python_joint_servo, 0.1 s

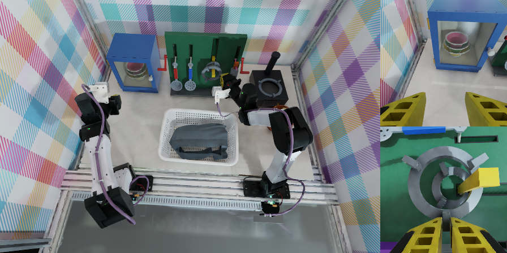R joints 21 106 50 56 -11 -89, 472 -94 204, 85 53 -1, 1 0 100, 8. L joints 24 48 43 -21 17 9, 296 385 251, 90 8 -42, 9 -100 0, 43. Camera -182 30 944, 46 2 -89, 5 -100 0
right.servo_j([0.365, 1.845, 0.866, 0.972, -0.199, -1.550])
right.gripper.move(0.008)
left.servo_j([0.423, 0.841, 0.758, -0.374, 0.302, 0.155])
left.gripper.move(0.043)

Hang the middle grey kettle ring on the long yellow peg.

right.servo_j([0.358, 1.877, 0.871, 1.004, -0.208, -1.550])
right.gripper.move(0.000)
left.gripper.move(0.044)
